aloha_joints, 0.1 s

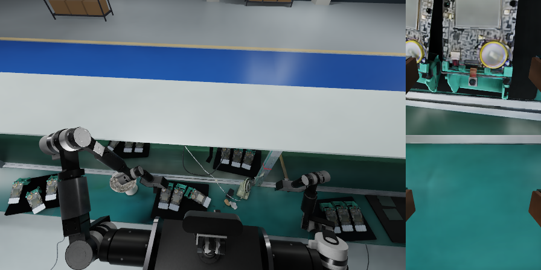R joints 132 -65 -87 -114 37 143 15, 397 -471 102, 20 2 -98, -1 -100 -2, 74. L joints 147 -74 -98 -123 -17 3 31, 353 300 102, 9 -24 -97, 11 97 -23, 74. Camera -65 22 1195, 63 4 -78, 7 -100 1
[2.567, -1.300, -1.716, -2.138, -0.290, 0.044, 0.539, 1.00, 2.310, -1.126, -1.523, -1.994, 0.642, 2.496, 0.267, 1.00]

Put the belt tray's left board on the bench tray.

[2.570, -1.258, -1.689, -2.135, -0.187, 0.021, 0.517, 1.00, 2.310, -1.126, -1.523, -1.994, 0.642, 2.496, 0.267, 1.00]
